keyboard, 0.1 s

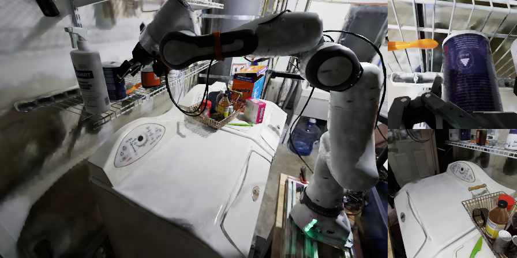R -255 221 717, -67 72 20, -29 0 -96, 84. Camera 619, 3 52 85, 100 -5 0

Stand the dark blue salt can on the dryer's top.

> a4 w1
